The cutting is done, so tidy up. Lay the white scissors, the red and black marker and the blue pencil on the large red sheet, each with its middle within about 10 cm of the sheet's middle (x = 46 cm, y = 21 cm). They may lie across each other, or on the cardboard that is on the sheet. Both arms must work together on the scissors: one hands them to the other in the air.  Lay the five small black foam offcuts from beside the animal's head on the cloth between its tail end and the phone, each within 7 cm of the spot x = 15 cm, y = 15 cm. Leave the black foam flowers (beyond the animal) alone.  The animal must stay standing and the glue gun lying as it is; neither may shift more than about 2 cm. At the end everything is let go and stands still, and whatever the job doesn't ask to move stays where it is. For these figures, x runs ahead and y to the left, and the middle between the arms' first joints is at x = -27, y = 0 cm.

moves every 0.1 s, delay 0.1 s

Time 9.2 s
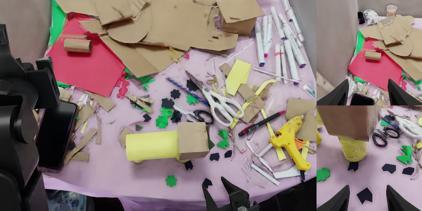C567 R533658269468544584593499536045e578642157 L447603315492550586600500510049e441637220

R495507503
R496502503
R496502503
R496502503
R496502503
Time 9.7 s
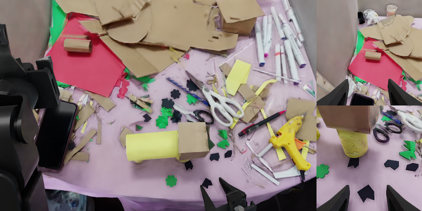C567 R533660269468545583593500536045e577643157 L447603315492550586600500510049e441637220

R497501503
R498500503
R499498503
R499498502
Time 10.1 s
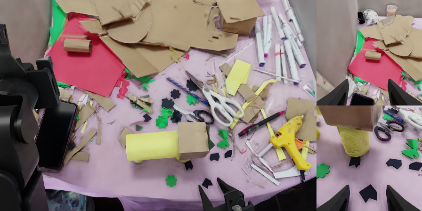C567 R532660270468545583593500536045e576643157 L447603315492550586600500510049e441637220

hold
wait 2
R499504503501500500494
R499508504501500500494
R499513502
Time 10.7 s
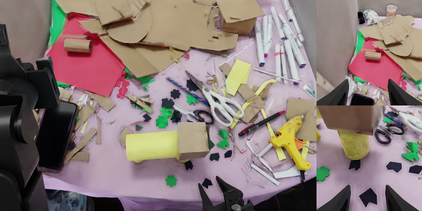C567 R532661271468544584593500536040e576643158 L447603315492550586600500510049e441637220

R500513500
R500509499
R500504500
hold
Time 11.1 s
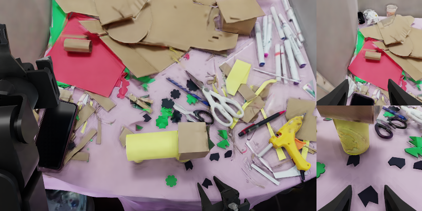C567 R532664271468544584593500536040e576643158 L447603315492550586600500510049e441637220

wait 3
R500503499
R500504499
R501504499
R501504499
R501504499
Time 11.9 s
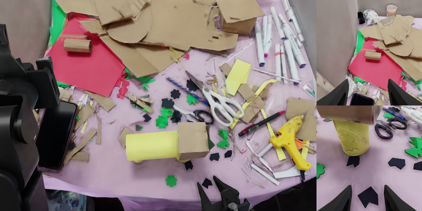C567 R532664271468543584593500536040e576643158 L447603315492550586600500510049e441637220

R501504499
R501504499
R501504499
R501503499
R500503499
R501503499499500500495
R501503499499500500495
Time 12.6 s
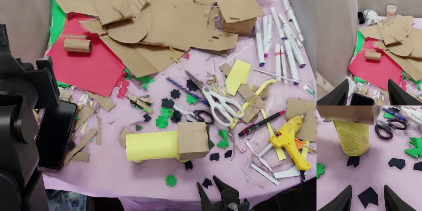C567 R532664271467543584593500536039e576643158 L447603315492550586600500510049e441637220

R501503499499501500495
R501503499499501500495
R501503499499500500495
R502503499499500499495
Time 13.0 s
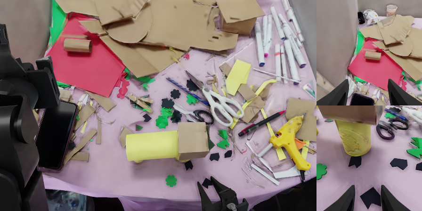C567 R531664271467543584593500537030e576643158 L447603315492550586600500510049e441637220

R503503499499500499495
R503503499499501500495
R503503500499501500495
R504503500499501499495
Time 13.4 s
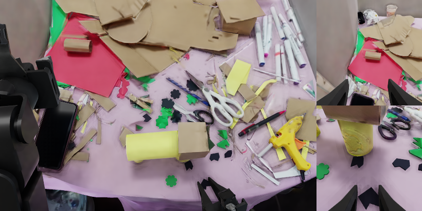C567 R530664271466543584593500537024e576643158 L447603315492550586600500510049e441637220

R505503500499501499495
R505503500499501499495
R505503500499501499495
R505503500499501499508
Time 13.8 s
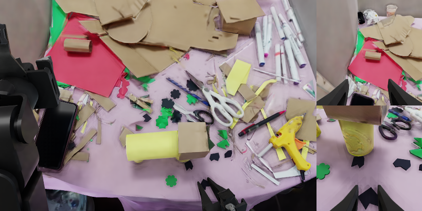C567 R530664271466543584593500537023e576643158 L447603315492550586600500510049e441637220

R505503500
R505503500
R505503500
R505503500
R505503500
R505503500
R505503500
R506493498
R506484496
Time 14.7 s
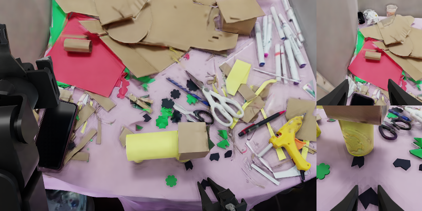C567 R530664271467545583593500537023e576643159 L447603315492550586600500510049e441637220

R493473498501494500500
R478466499503485501500
R459471503505485500500
R443478506506489500500
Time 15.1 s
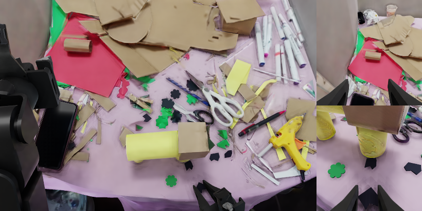C567 R524659270458547577587499549023e575644162 L447603315492550586600500510049e441637220

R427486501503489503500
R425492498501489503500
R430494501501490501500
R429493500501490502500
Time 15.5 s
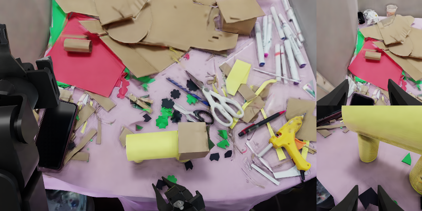C567 R496657269447546571580499561023e565647172 L447603315492550586600500510049e441637220

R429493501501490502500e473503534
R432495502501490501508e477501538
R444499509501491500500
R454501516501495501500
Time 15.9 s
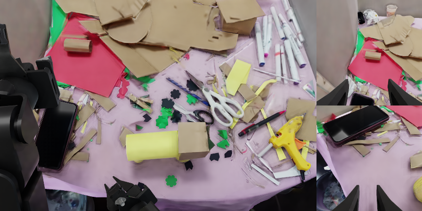C567 R470657270437546563571500570020e555648183 L447603315492550586600500510049e441637220

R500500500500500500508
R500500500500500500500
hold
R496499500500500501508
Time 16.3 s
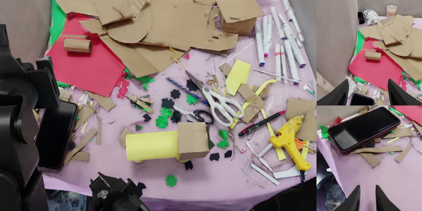C567 R467659272437547562570500571019e551648187 L447603315492550586600500510049e441637220

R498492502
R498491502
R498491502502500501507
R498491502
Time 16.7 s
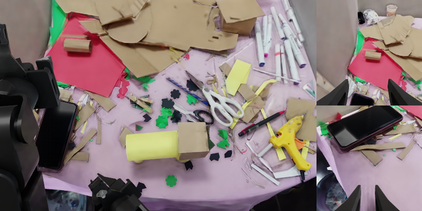C567 R466659272437547562571500571016e551648187 L447603315492550586600500510049e441637220

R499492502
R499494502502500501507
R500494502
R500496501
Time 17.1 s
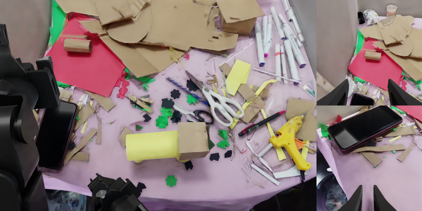C567 R466658272437546563571500571012e551647187 L447603315492550586600500510049e441637220

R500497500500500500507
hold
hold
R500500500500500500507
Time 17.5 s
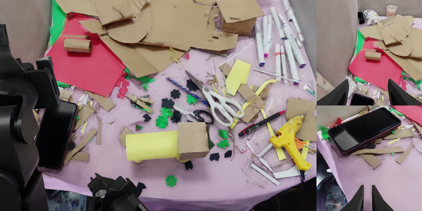C567 R466657272437545563571500571010e551647187 L447603315492550586600500510049e441637220

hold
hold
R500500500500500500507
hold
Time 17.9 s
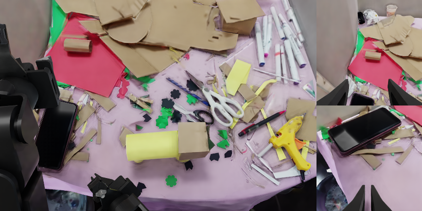C567 R466657272437545563571500571006e550647187 L447603315492550586600500510049e441637220

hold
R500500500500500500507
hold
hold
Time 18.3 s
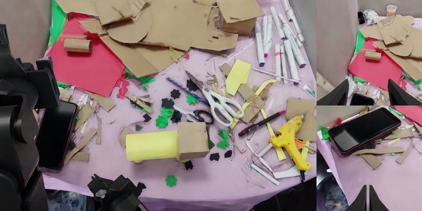C567 R466657272437545563571500571002e550647187 L447603315492550586600500510049e441637220

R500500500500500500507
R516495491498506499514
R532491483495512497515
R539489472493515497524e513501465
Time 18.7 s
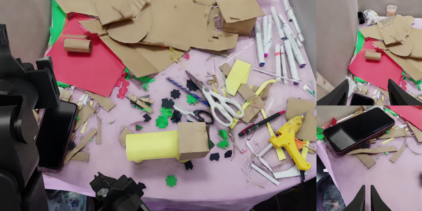C567 R472654271444548567576499565014e551648183 L447603315492550586600500510049e441637220

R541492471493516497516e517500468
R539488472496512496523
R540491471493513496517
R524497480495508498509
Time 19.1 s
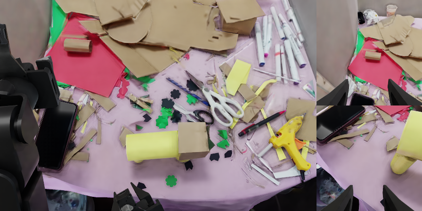C567 R488650262463558573589499546044e554648173 L447603315492550586600500510049e441637220

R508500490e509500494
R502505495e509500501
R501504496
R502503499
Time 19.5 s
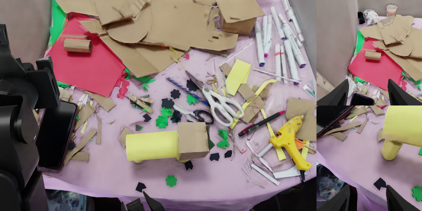C567 R490649260465559573590500543045e555647169 L447603315492550586600500510049e441637220

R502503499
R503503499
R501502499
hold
